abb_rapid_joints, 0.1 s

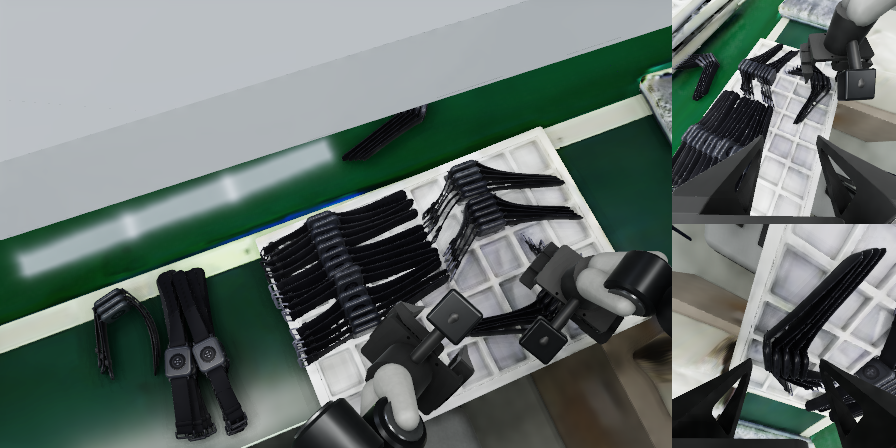R joints 52 81 49 -146 -18 -1 -82, 284 -278 65, -1 -1 -100, 87 49 -1, 82. L joints -7 38 -55 -147 22 64 3, 293 -85 161, 31 -66 -69, -90 -44 0, 64. Camera 225 71 891, 31 -11 -94, -34 -94 0
T_ROB_R: MoveAbsJ [51.9,80.7,48.5,-145.9,-18.4,-0.6,-82.0], vmax, fine, tool0;
T_ROB_R: g_MoveTo 82.0;
T_ROB_L: MoveAbsJ [-7.4,38.2,-55.3,-147.0,21.7,64.1,3.2], vmax, fine, tool0;
T_ROB_L: g_MoveTo 63.9;

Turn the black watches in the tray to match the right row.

T_ROB_R: MoveAbsJ [51.6,81.9,46.1,-144.7,-19.4,-0.3,-79.7], vmax, fine, tool0;
T_ROB_R: g_MoveTo 81.7;
T_ROB_L: MoveAbsJ [-7.5,38.2,-55.6,-146.8,21.6,64.4,3.3], vmax, fine, tool0;
T_ROB_L: g_MoveTo 64.6;
